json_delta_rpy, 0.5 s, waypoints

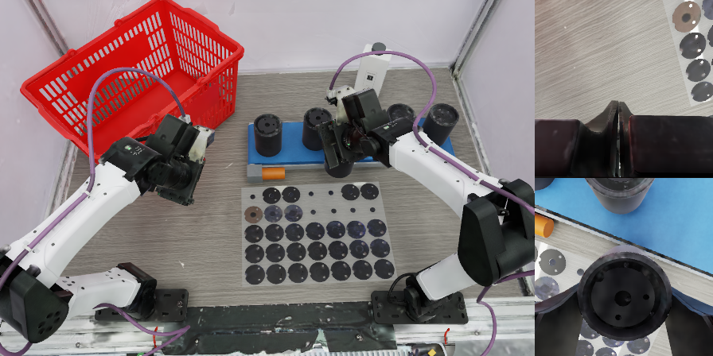R 332 -149 137, 58 23 -78, 40 -92 2, 72. L 196 195 170, 38 -14 -91, -35 -94 0, 0. Camera -201 4 945, 50 3 -87, 1 -100 -2

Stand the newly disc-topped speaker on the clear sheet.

{"right": {"position": {"x": -101.3, "y": 98.2, "z": 3.0}, "rotation": {"roll": 2.6, "pitch": -2.7, "yaw": 12.6}, "grip": 0.70}, "left": {"position": {"x": -0.6, "y": -0.2, "z": -0.2}, "rotation": {"roll": 0.4, "pitch": 0.1, "yaw": 0.1}}}
